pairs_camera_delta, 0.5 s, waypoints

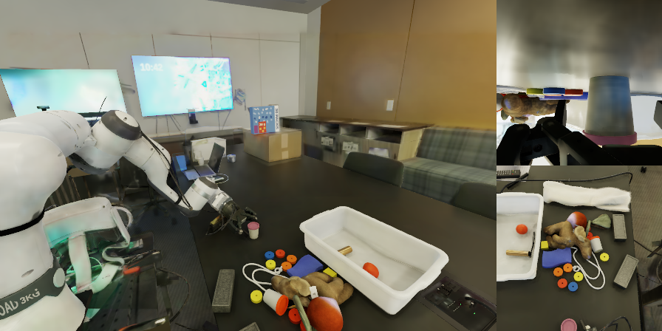R 25 276 858, 75 54 -39, 59 -27 76, 82. Camera 553, -5 -95 -30

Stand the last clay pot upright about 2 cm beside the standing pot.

position x=-24 y=-68 z=-29 rotation rx=+0.7 ry=-2.2 rz=+1.5 grip=-1
